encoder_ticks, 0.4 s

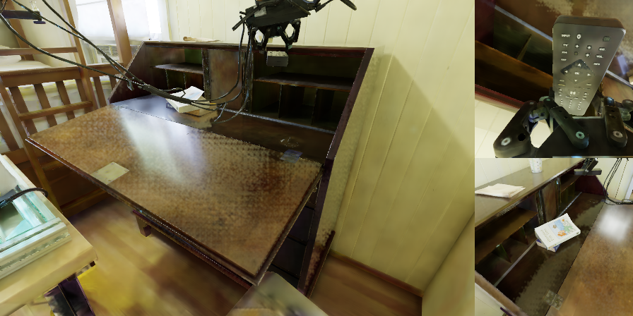R joints -46 24 16 -98 26 143 -80, 673 -358 229, 53 9 -85, -45 87 -19, 58. Camera -9 -693 285, 72 50 -47, 57 -82 1
1526,2316,2226,938,2340,3680,1139,58

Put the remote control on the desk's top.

1619,2176,2203,821,2250,3720,1377,18
